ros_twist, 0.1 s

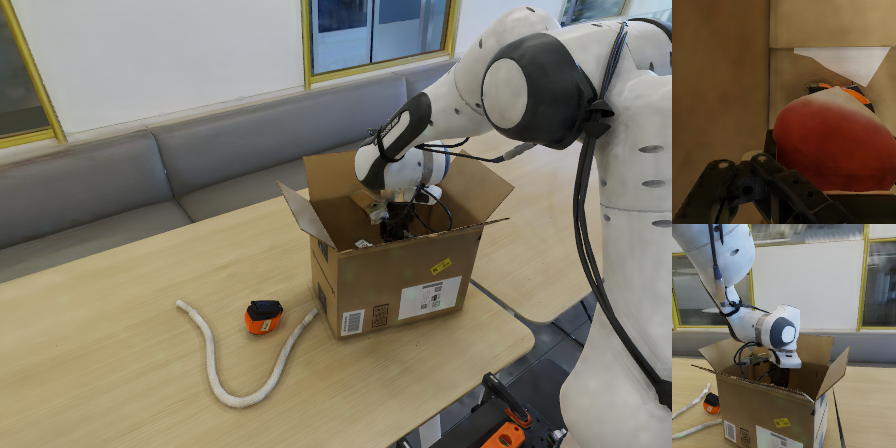R 540 -99 132, -19 14 -97, 95 -23 -22, 69. Camera -30 429 790, 69 -44 -58, -53 -85 0

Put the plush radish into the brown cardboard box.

twist: {linear: {x: 0.002, y: 0.000, z: -0.070}, angular: {x: 0.00, y: 0.00, z: 0.00}}
gripper: {position: 0.029}
